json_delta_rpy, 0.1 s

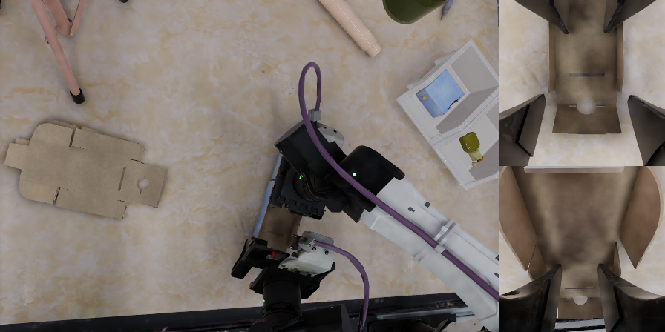R 272 -36 14, -2 0 -100, -32 -95 1, 40. L 188 -6 30, 70 -22 -68, -31 -95 -2, 90. Camera 302 199 703, 5 -24 -97, -1 -97 24

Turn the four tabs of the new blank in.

{"right": {"grip": 0.43}, "left": {"position": {"x": 1.3, "y": 0.0, "z": 0.0}}}
